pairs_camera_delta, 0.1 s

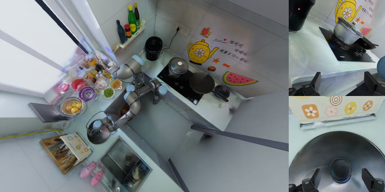R -629 469 1054, -47 56 68, -61 -76 20, 83. L -50 -371 1213, 96 -3 27, 23 61 -76, 87. Camera 1220, -2 -25 -97

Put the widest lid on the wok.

R: position x=-8 y=+14 z=+22 rotation rx=+0.2 ry=-0.4 rz=+0.2 grip=-5 | L: position x=+0 y=+0 z=+0 grip=-1
